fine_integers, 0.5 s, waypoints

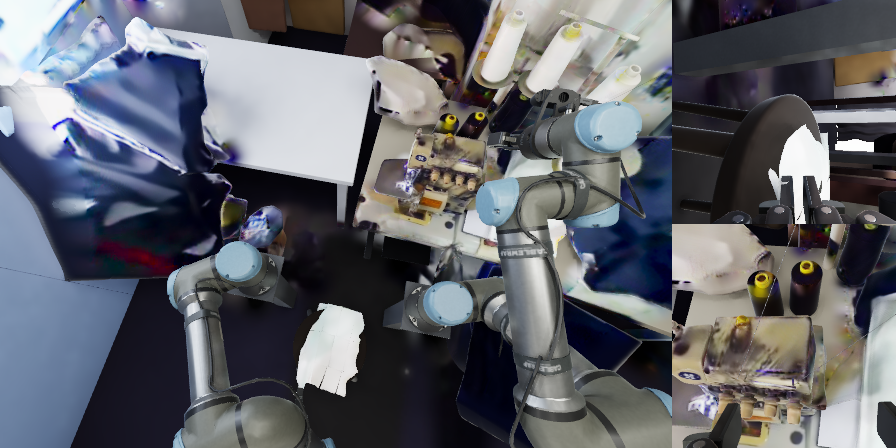R 372 -351 432, 49 2 -87, 2 -100 -1, 88. L -363 80 -221, 90 14 -41, 42 -3 91, 9. Camera -146 -14 1092, 33 7 -94, 20 -98 0
37228,-35123,43205,-30243,-284,-7975,8759,-36308,7992,-22135,15104,15933,11176,945

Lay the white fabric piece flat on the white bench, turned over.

37228,-35123,43207,-30243,-284,-7975,8760,-34047,7025,-3248,18648,18228,11638,17
